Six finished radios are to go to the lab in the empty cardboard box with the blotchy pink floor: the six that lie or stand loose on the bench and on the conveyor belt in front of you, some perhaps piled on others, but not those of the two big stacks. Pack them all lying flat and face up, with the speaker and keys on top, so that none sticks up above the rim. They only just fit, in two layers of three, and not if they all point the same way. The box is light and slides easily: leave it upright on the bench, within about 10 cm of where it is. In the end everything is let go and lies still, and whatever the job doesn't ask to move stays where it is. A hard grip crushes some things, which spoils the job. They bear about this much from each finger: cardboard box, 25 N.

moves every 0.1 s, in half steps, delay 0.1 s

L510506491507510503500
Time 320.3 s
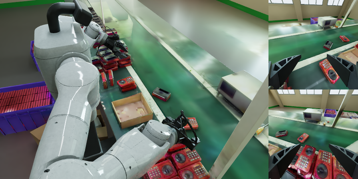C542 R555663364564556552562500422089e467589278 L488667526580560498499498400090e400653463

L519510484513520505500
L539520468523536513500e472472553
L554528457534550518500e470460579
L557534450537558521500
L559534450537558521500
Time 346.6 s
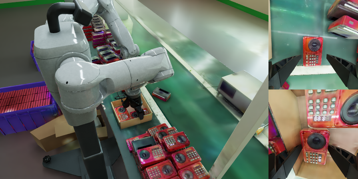C542 R509717431518598490468515594072e520597388 L490708501494599512456486589089e455575509

hold
hold
hold
R500500500500500500514
R499500502500500500505
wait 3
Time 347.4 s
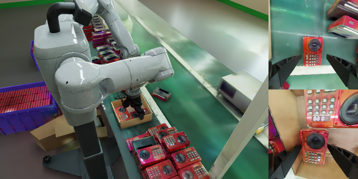C542 R509717432518598491468515594077e520596389 L490708501494599512456486589089e455576509

hold
R500492500 L499512497500502500500
R500484500 L500522496500506500500
R497462501 L497536497
R500442500 L497544501
R502428501 L493536501
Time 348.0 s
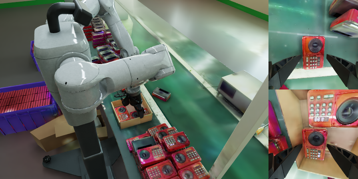C542 R509712432518598490468515593077e521593388 L490714501494599513458486590089e457578508

R500424500 L494524500
R500444500 L498512499500500500460
R501464503 L501504498500500500460
R500484500 L501500498500500500460
R500494500 L501500498500500500460
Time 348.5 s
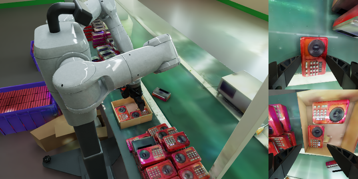C542 R509698432518598490468515593077e523583385 L489718501494599513458486590073e459582508

L501500498500500500460
L501500498500500500460
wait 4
R494494478 L501482498
R490488455 L501464498
R481476413 L502428501
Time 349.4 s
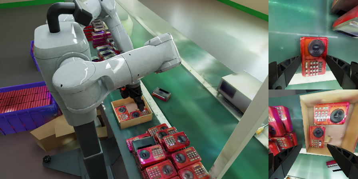C542 R508697429518598490468515594077e523581382 L490716501494599513459486590073e458580508

R475466380 L502400501
R472466372 L513396473
R473468381 L519404447501502498490
R479478414 L525448407
R487486447 L532486377499506497490
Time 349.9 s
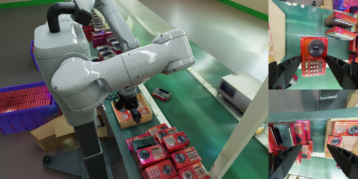C542 R502689401518598491468515594077e528571367 L491695493494599513458485590073e453568507

R495494476 L522510360499510502490
R499500493 L518514360499510502490
L517514367499510502490
L515514377499508502490
L511510414499506502490
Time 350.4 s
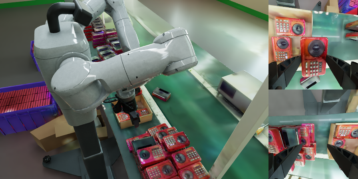C542 R501688396518598490468515593077e528569364 L498695459495599514463485592073e472570496

L505506446
L503502477
L501502492
hold
hold
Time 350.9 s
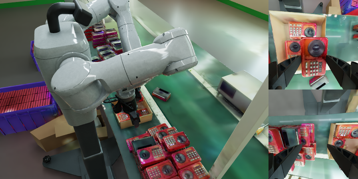C542 R501688396518598490468515594077e528569364 L500697449495599514465486592073e479574489

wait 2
L504504500498502499490
L510508497
L507514499
L503518499
L500520500
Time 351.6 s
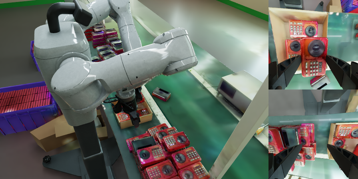C542 R501688397518598490468515594077e528569364 L501699449495599513465487593073e479575489

L499522502
L503520503
L504520506
L506518507
L504518506
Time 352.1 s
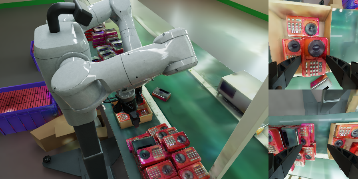C542 R501688397518598490468515594077e528569364 L502703449496599513465487593073e481578488

L503518508
L499518508
L497518507
L497520507
L496520505
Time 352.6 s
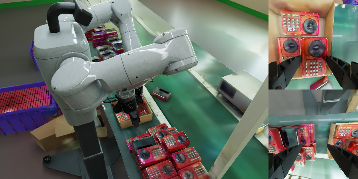C542 R501688397518598490468515594077e528569364 L503707451496599513465487593073e481581487

L497520503
L497520501
L499520502
L499522502
L499522502
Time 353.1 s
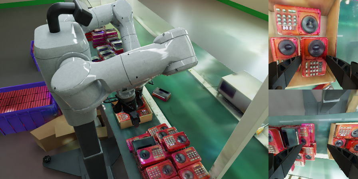C542 R501688397518598490468515594077e528569364 L503712451495599513465487593073e482585486

L497520501
L497518501
L497516501
L499514502
L499508502
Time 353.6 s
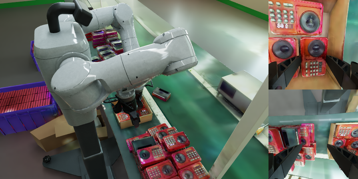C542 R501688397518598490468515594077e528569364 L503717451495599513465486593073e483588485

L499504502
hold
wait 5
L500502500500500500514
L501502498
hold
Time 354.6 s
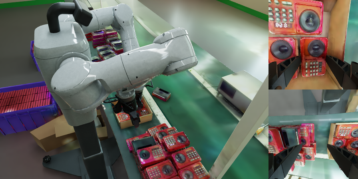C542 R501688397518598490468515594077e528569364 L503717451495599513465486593077e483588485

L500502496498500499496
L500490500500500500493
L500480500500500500495
L503450499
L500426500
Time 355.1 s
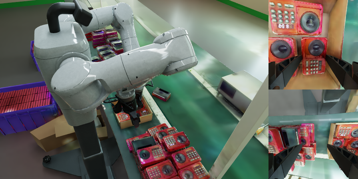C542 R501688397518598490468515594077e528569364 L502714451495599513465486593078e482586486

L519414516494512498512
L535412531490522498512
L569450569484542496507
L592490593476564497500
L598508611484564498500
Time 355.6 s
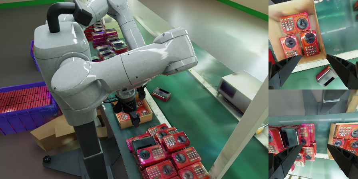C542 R501688397518598490468515594077e528569364 L512698458497600502493498600089e476574493

L597512606493562497500
L597514595499564497500
L604514594504568495500
L584536575508558497500e556542436
L560560561509544499500e553560433
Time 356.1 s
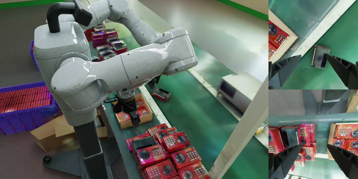C542 R501688397518598490468515594077e528569364 L537701481501600497549502587089e477581492

L523556529507520503500
L501542509
L496522500
L497508503
hold
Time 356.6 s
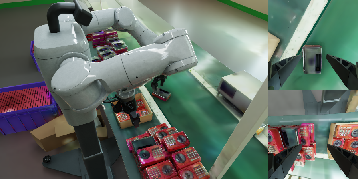C542 R501688397518598490468515594077e528569364 L543710487500600500561500580089e484590483

hold
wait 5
L501510492
L502520484500498500500
L500534485
L499542491
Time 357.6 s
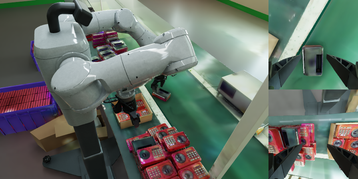C542 R501688397518598490468515594077e528569364 L543713486500600501560499580089e485592482

L498536495
L497524497
L501510498498500499460
L500504500500500500460
L500500500500500500460
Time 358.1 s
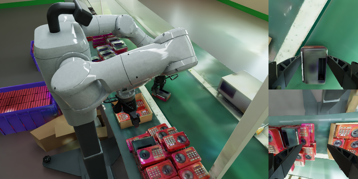C542 R501688397518598490468515594077e528569364 L543719485500600500560500580073e485598480

L500500500500500500460
L500500500500500500460
L500500500500500500460
hold
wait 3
R508490507510494502512 L499482502
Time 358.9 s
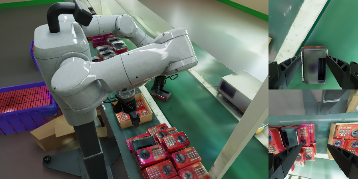C542 R501688397518598490468515594077e528568362 L543719485500600500560500580072e485597481

R517480518519486506512 L499464502
R531460525535474510507 L506426502
R543446539550466514500 L508398501
R548440537554466515500 L507382492491498494490
R552438536554466515500 L504380484482496491490
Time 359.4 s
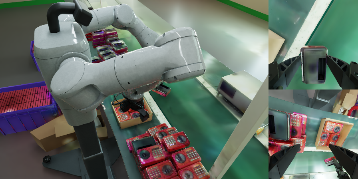C542 R507679405507597525445483582089e525560341 L541705484499600499561501580072e482586486

R556440538554466515500 L491394459458488481490
R560440539554466515500 L481406436435484474490
R560442539554466515500 L469424433427480473490e398482586
R561442540555466514500 L469434432425480472490e402508572
R559442541554464515500 L462442433426482474490
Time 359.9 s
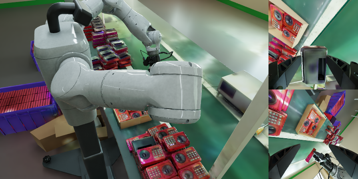C542 R518662417475570567429440536089e520565318 L537682469521586453555529578072e464574503

R559444541554464515500 L462444433426480474490
R555450540551466512500 L461444430425482476490
R550456537545468512500 L461446430425482476490
R536470529531478508500 L463448431425482476490
R524484521518488503500 L459452431425484478490
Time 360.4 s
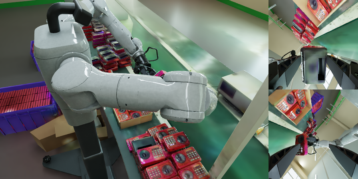C542 R530647427443529577436426480089e528578328 L529665451547530417557561554072e446587514

R511492509508494501500 L462458435431484479490
R505500504 L463464437437486481490
L470476451453492488490
L481490466472496495490
L496494488486496497490
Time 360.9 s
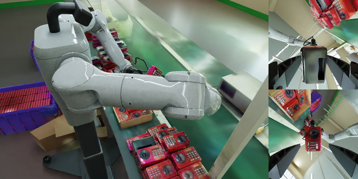C542 R532646429440524576437427474089e530581333 L520655436556476421565572525072e444605512

L502496496
L504498502
L504496502
L504496502
L504496502
L502496501
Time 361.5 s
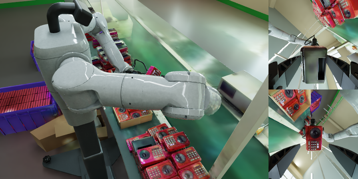C542 R532646429440524576437427474089e530581333 L520654435557472423566572523072e444608511

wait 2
R492504510
R484508519
R468512532
R459516542499500502500
R461514538
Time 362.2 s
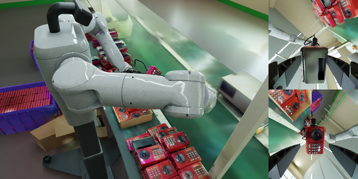C542 R528648434440525577437427474089e530582335 L520654435557472423566572523072e444608511

R468510532
R478506523
R483504515
R493502506499500502460
R497500501499500502460
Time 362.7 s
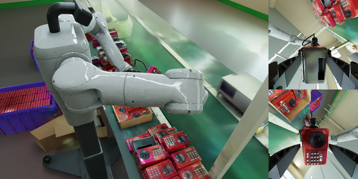C542 R522651440440524576437426474082e531583339 L520654435557472423566572523072e444608511

R500498500500500500460
R500500500500500500460
R500500500500500500460
R500500500500500500460
hold
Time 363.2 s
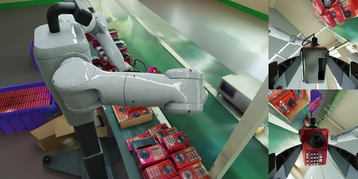C542 R522651440440524576438426474072e531583339 L520654436557472423566572523072e444608511

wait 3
L501500498500500500518
L501500498500500500518
L500500500500500500515
hold
hold
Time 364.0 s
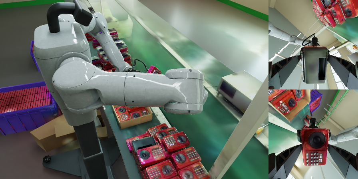C542 R522651440440524576438426474072e531583339 L520654435557472423566572523088e444608511

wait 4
L491506511
L482510523
R486516498491494490490 L463522550500500504500
R471532497483490478490 L449530568501498507500
R445558493471480460490 L437538582502480531460
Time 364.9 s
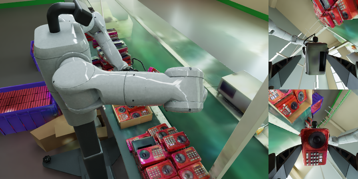C542 R520654440440531574434429476072e531581341 L515656442557472423565572522088e438606512

R425582489459472447490 L429542585500466554460
R412586488454470443490 L421534589499460562470
R409586485455468441490 L425530588498458564490
R407588484455466441490 L426526591499458562500
R409588485453466440490 L426524591499456560500
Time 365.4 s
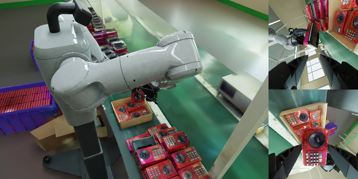C542 R503676437457582538410462480072e527567358 L496668463582511444511593534045e405593514

R412580488457468446490 L429522594502454559500
R416576488461470452490 L430520593502456559500
R438554492473478465490 L426524591501456561500
R458534498483486478490 L422528587501458561500
R488516502491494490490 L421528582499460560500
